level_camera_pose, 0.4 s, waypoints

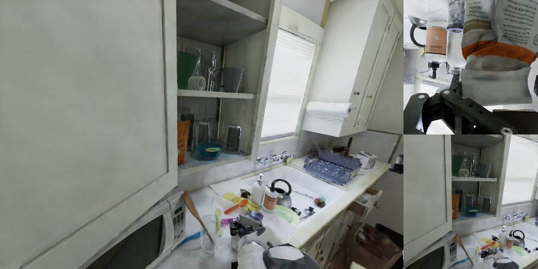R 220 495 461, 28 34 90, -96 5 28, 88. Camera 646, 1 27 96, 100 -5 0
R555624365528534590404505528088

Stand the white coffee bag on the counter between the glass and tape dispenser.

R551614352529533590405504530088
